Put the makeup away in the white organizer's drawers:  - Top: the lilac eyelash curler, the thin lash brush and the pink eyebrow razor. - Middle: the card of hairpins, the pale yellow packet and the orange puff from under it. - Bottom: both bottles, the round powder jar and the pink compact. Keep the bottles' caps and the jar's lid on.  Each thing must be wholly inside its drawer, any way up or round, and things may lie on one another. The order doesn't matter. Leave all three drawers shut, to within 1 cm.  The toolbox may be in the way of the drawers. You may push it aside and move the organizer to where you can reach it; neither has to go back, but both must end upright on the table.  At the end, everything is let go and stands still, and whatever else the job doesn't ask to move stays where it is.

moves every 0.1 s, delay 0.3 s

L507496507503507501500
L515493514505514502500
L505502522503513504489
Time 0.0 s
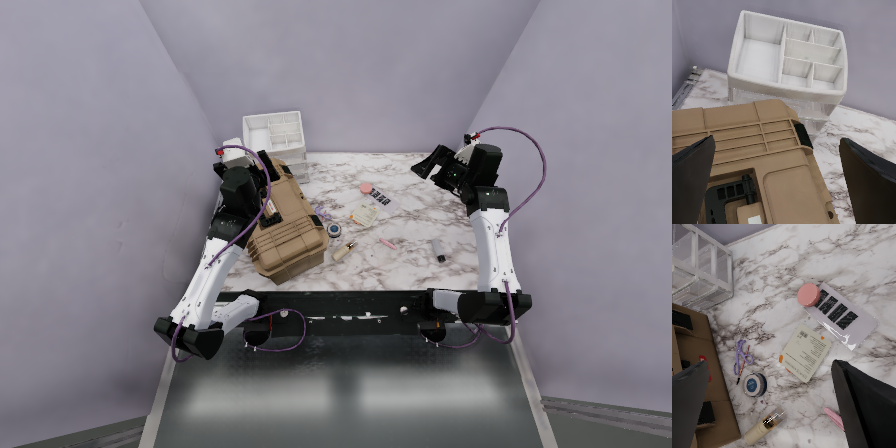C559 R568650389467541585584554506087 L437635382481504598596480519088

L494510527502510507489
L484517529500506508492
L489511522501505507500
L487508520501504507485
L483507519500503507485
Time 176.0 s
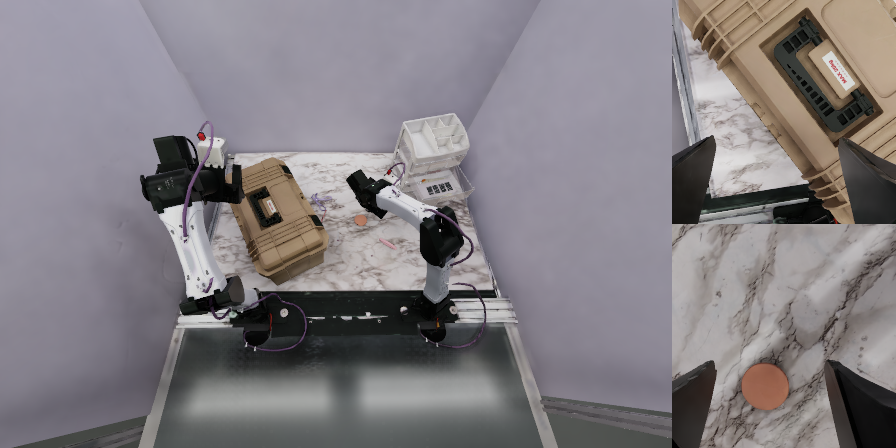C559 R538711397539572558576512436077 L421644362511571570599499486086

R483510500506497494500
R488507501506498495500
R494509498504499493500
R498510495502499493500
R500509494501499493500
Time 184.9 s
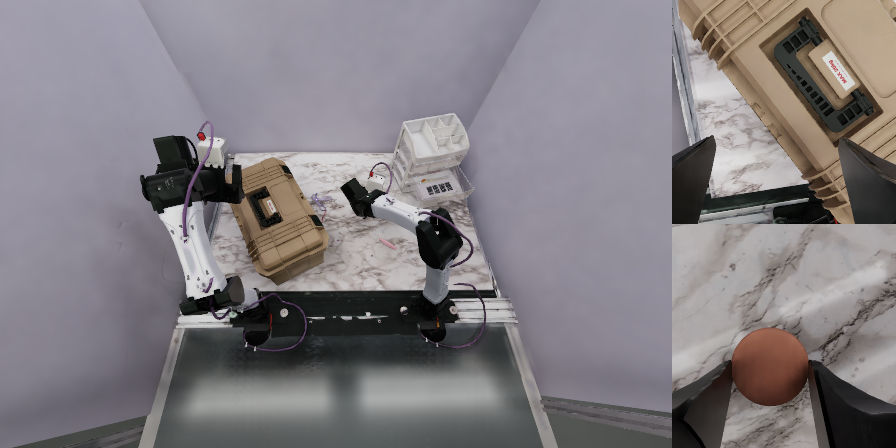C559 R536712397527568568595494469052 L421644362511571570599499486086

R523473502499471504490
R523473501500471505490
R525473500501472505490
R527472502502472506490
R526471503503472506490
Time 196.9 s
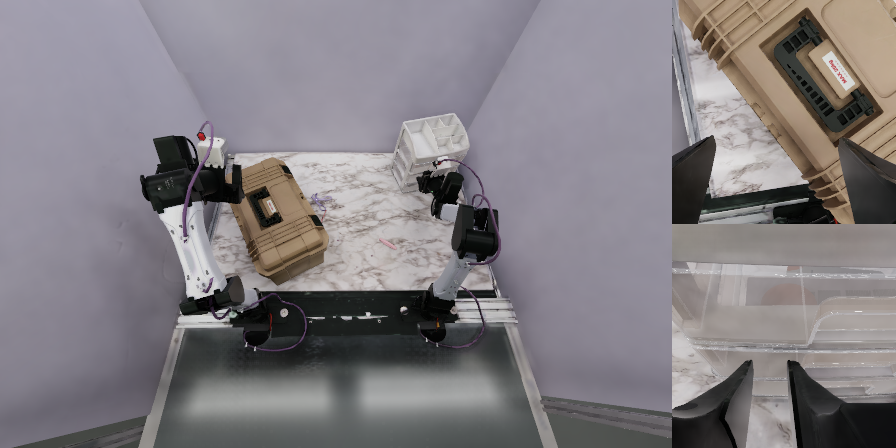C559 R589705431476520595597498525023 L421644362511571570599499486086

R498511503
R498506502
hold
R500496502
R501496501
R501497501
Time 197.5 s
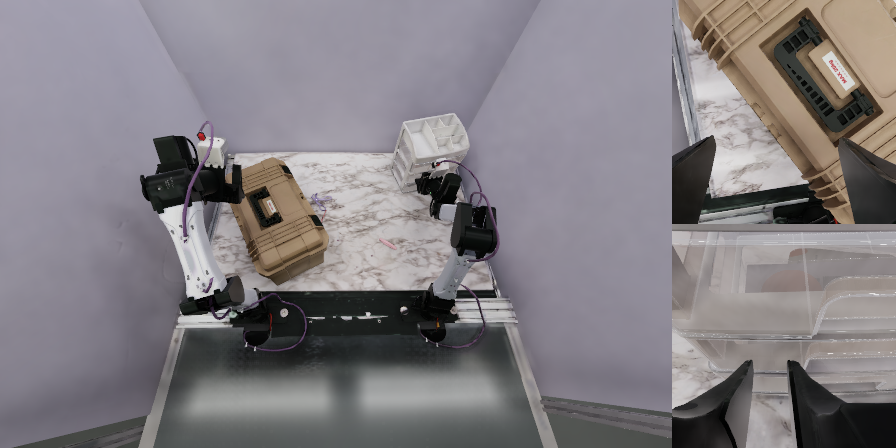C559 R589709431476522594597501525023 L421644362511571570599499486086

hold
hold
hold
R502498490501499499500
R503496480502498499500
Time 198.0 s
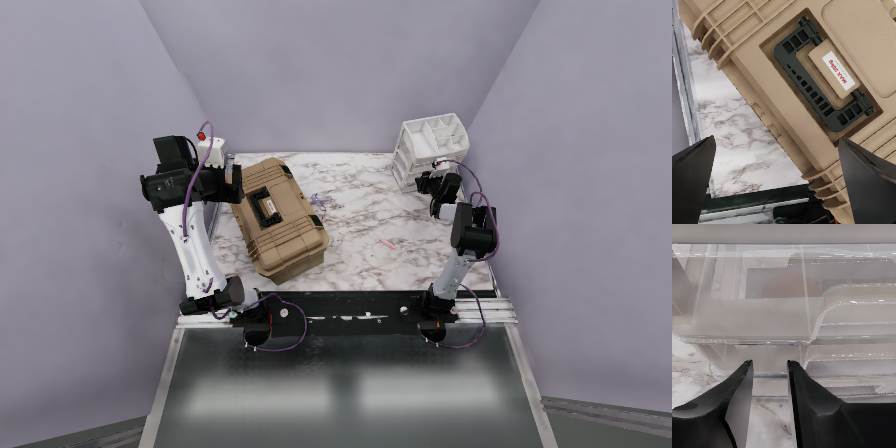C559 R589708432476521595597501525023 L421644362511571570599499486086

R503492473503495501500
R505488468504493502500
R521471481508495503508
R534460493511497504508
R534465500509499503514
R528471503507501502509
R517480503505501501506
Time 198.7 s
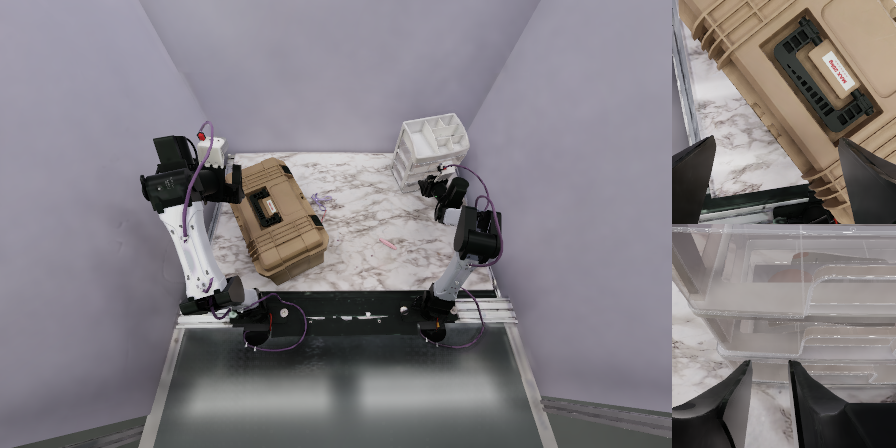C559 R593704426471515595596502529031 L421644362511571570599499486086

R511491501
R511496500501501501500
R514498501
R514500500499503500500
R513503501
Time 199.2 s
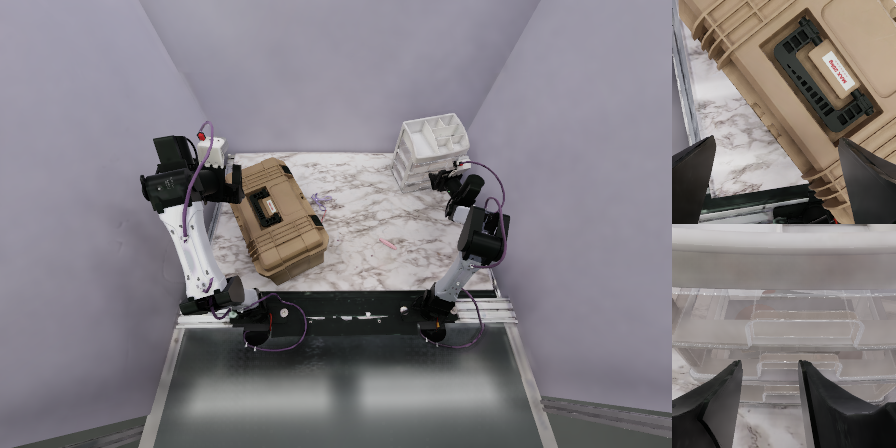C559 R601695429472506596596500528039 L421644362511571570599499486086

R513504500498503501500
R512505500498503501500
R510508499497502501500
R508509499497502501500
R507508498497502501500
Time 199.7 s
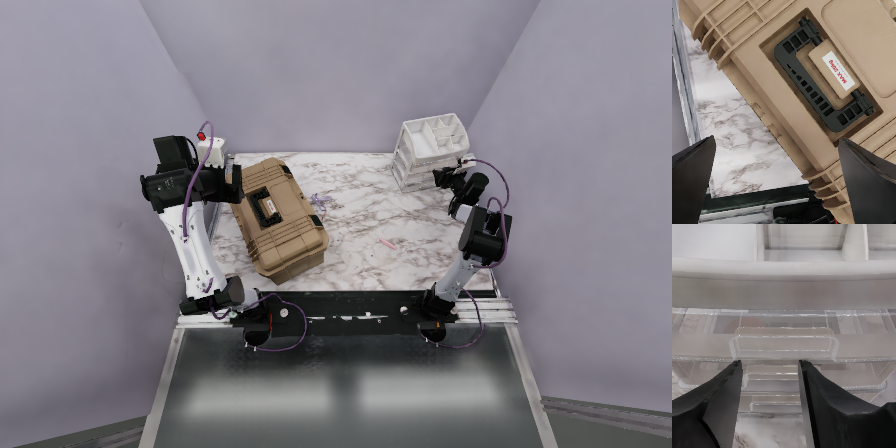C559 R604692430473503596596498527039 L421644362511571570599499486086

R506508498497502501500
R506508498497502501500
R506509498497502501500
R506508498497501501500
R504508498497501501500
R502507498
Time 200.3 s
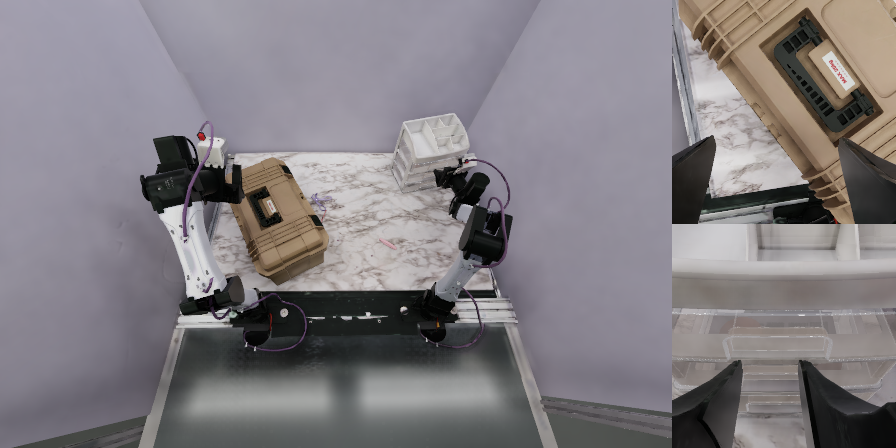C559 R605692430474503596596498526039 L421644362511571570599499486086

R499505499
R499504499
R499503500
R499502500
hold
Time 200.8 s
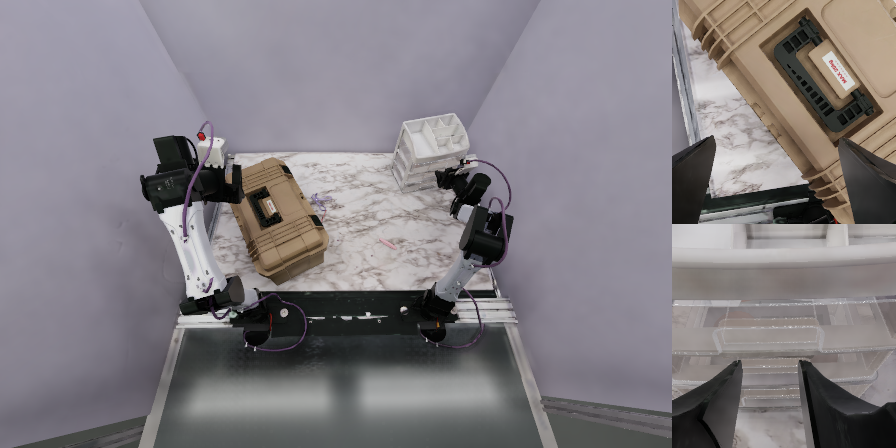C559 R606694430475505597597500525039 L421644362511571570599499486086

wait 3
R497500504
R496501508
R494501512500501500500
R494499514
R492495517501500500506
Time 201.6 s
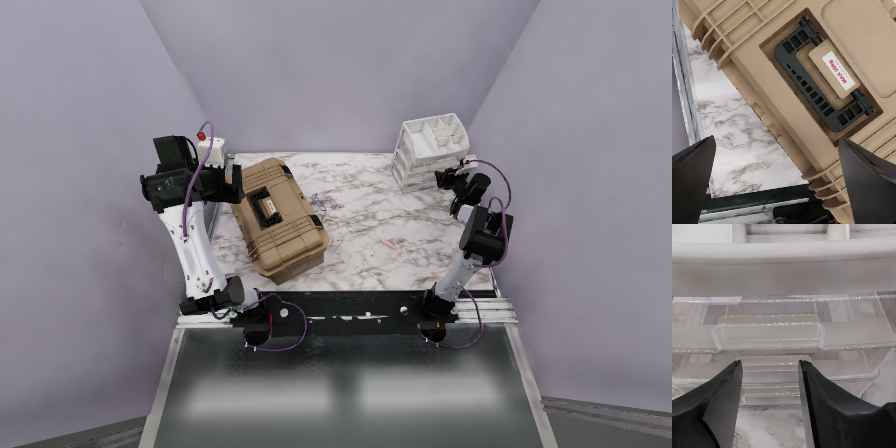C559 R606694430475506597597500525039 L421644362511571570599499486086

R492492518501500500506
R495492517501500500505
R496494514
R496495511
R497496509501501500500
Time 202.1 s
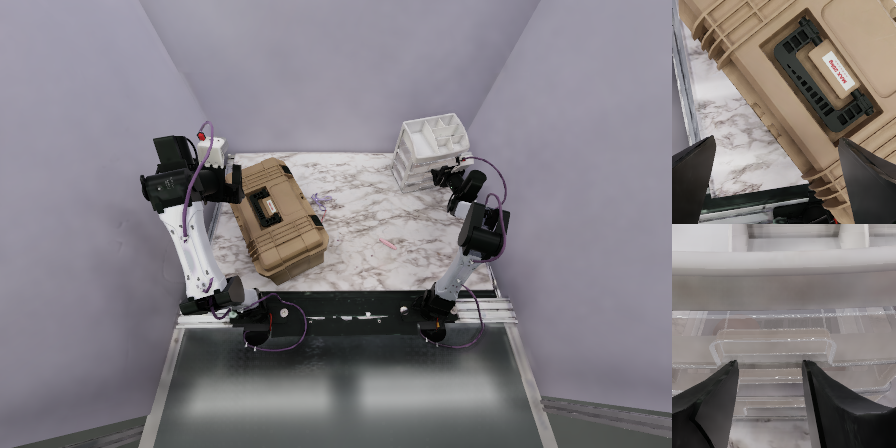C559 R604695435474507596597500526045 L421644362511571570599499486086

R497495507
R497495505
R498494505502500500537
R498494504502500500537
R498494504502500500526
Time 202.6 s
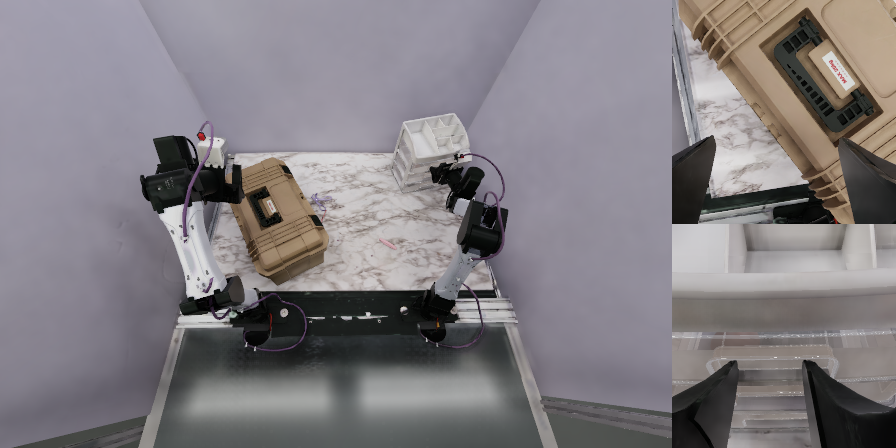C559 R604695437474507596597501526045 L421644362511571570599499486086

R497494503502499500514
R497494503502500500514
R497494503502500500514
R497494502502500500514
R497494502502499500514
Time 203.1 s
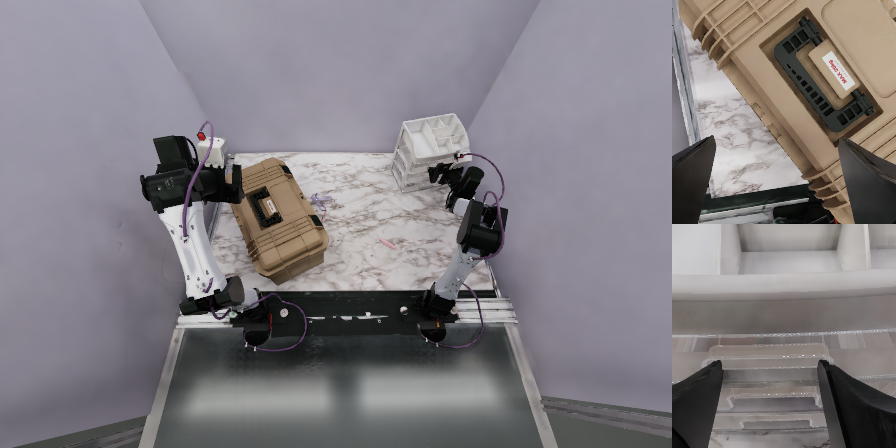C559 R604696438475507597597501525067 L421644362511571570599499486086

R497493499502499499514
R498491497503498499514
R500491488503497499514
R502490479504497499514
R506491465503496499514
R507491452502496499514
R505491456502496498514
R505492454501495499514
R505492453502495499514
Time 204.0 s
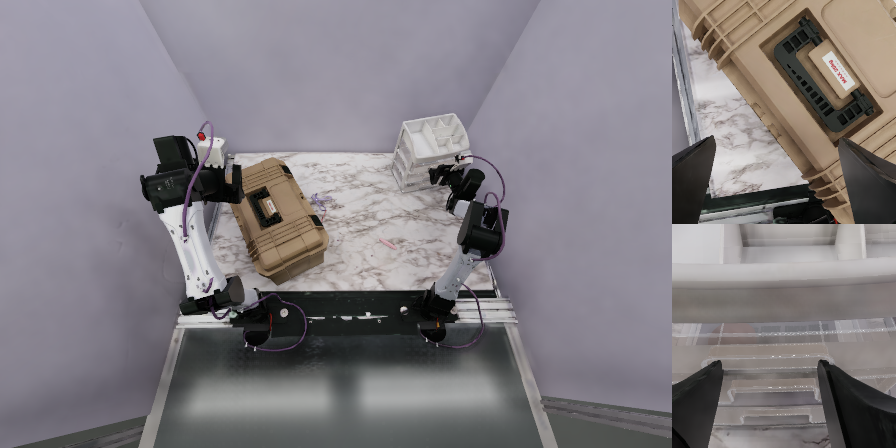C559 R605695432475506597597501525067 L421644362511571570599499486086

R503492457502495499514
R503493454501495499514
R502493456501495499514
R501493457501495499514
R502493460502496499514
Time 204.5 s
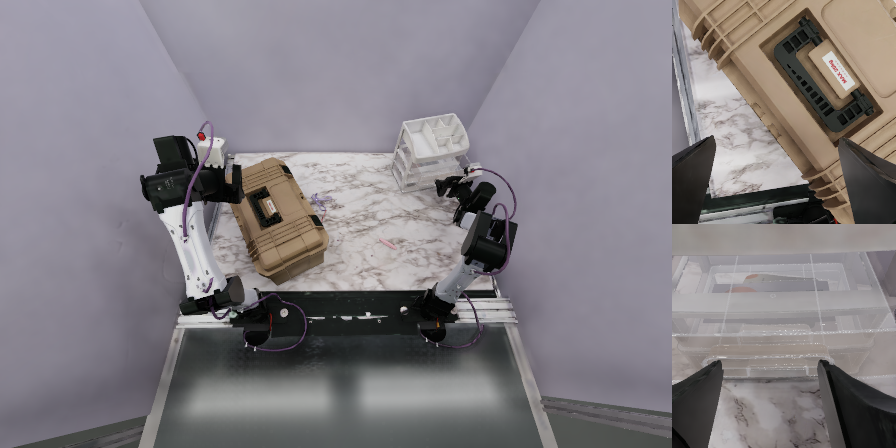C559 R609695420474507596597501526067 L421644362511571570599499486086

R502493467502497499514
R502493470502498499514
R502492474502499499514
R501492477502499499514
R501492480502499499514
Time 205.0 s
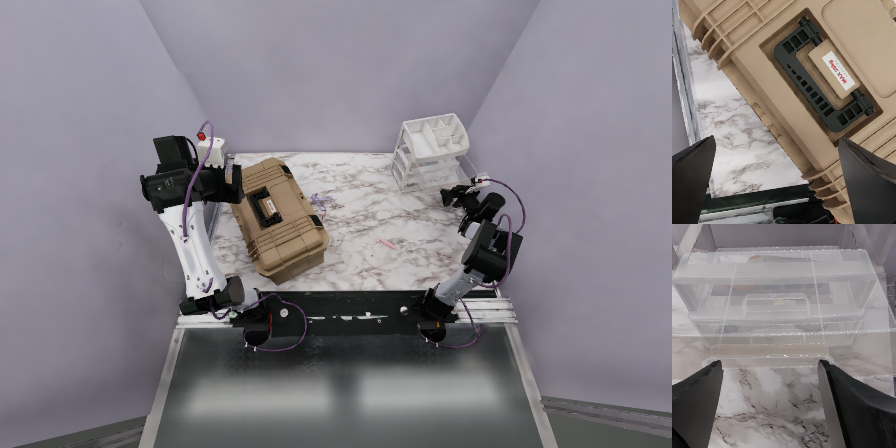C559 R612695408474507596597501526067 L421644362511571570599499486086

R502492482502500499514
R503492482502501499514
R504492481502502499514
R505492482502501499514
R503492485502501499514
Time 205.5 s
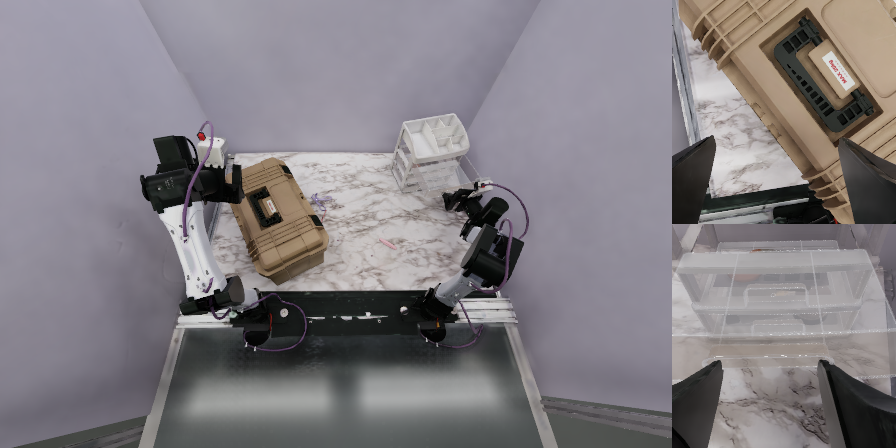C559 R613695404474507596597501526067 L421644362511571570599499486086

R502492488502500499514
R501492489502501499496
R501492490
R501492490
R502496490
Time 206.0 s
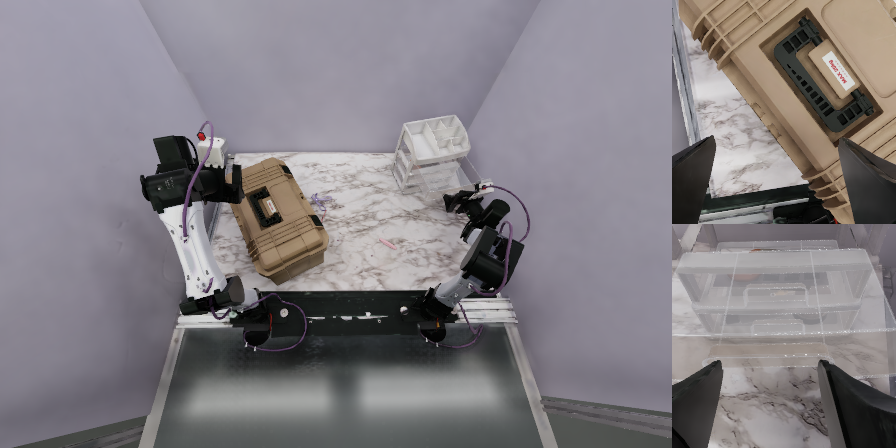C559 R613695403474508596597501526067 L421644362511571570599499486086

R502501490
R502502490
R501503491
R499504494
R499504497
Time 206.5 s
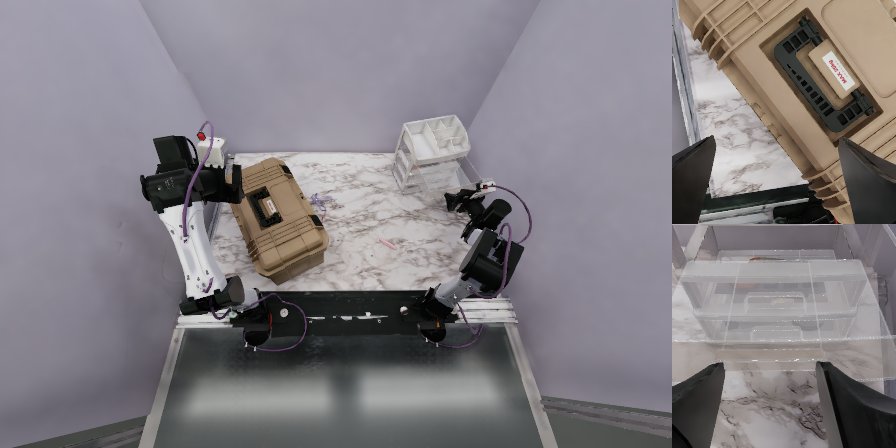C559 R614692402475505597597499525064 L421644362511571570599499486086

R499503499
R500502499
R500502500
hold
hold
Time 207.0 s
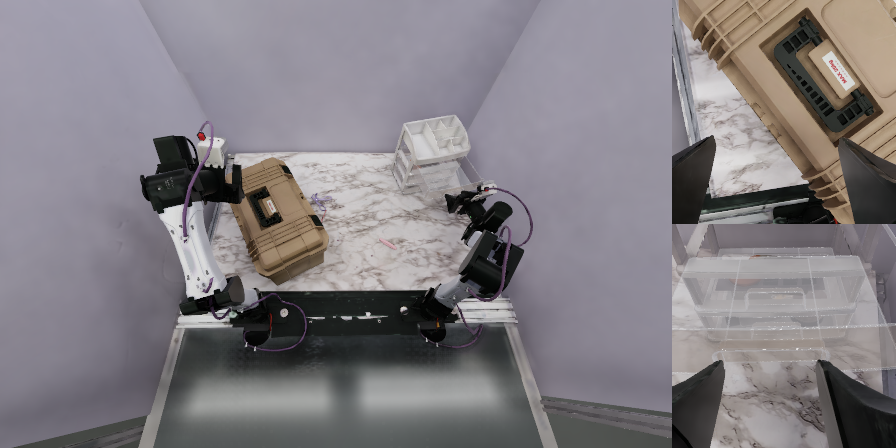C559 R613693400475505597597500525064 L421644362511571570599499486086

hold
R500509496491500502500
R500517492483500503500
R498518484476500504493
R497514480473499503493
R495497479474499500492
R493486478475499497500
R484471481480498494495
R473460484485496491500
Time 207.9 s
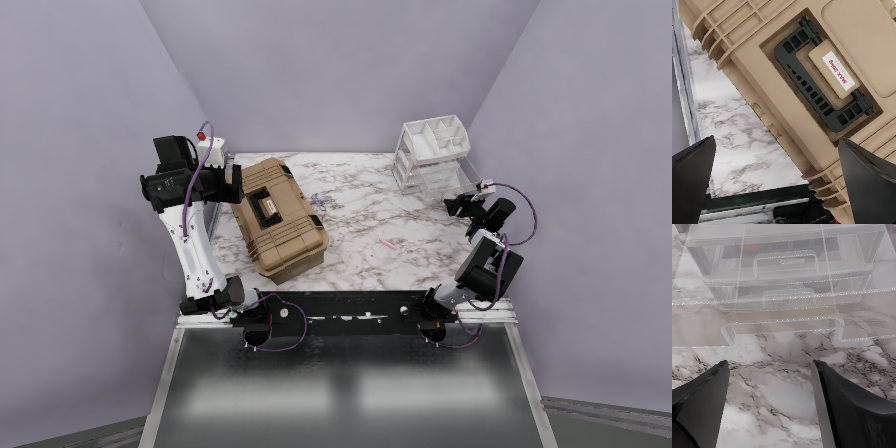C559 R612695395473525593596509525057 L421644362511571570599499486086

R458463485489494490495
R449469485490493490500
R451479489492494491494
R456484495494496492500
R468487500496498493500
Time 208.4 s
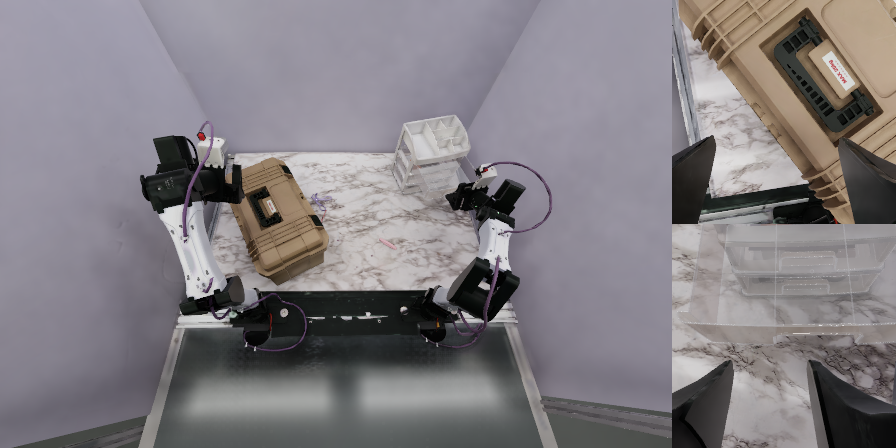C559 R601679390472539587595502530050 L421644362511571570599499486086

R469491506498498493500
R468490510500498494500
R468490512501498495500
R465493515501498496492
R466496518502498497492
